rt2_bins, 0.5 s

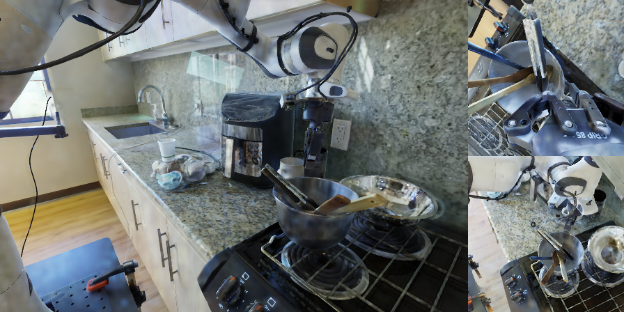R 654 -84 195, -24 -7 -97, 73 65 -22, 34. Camera 134 -414 420, 59 74 -33, 78 -62 -1

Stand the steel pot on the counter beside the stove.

0 131 128 124 117 123 130 157
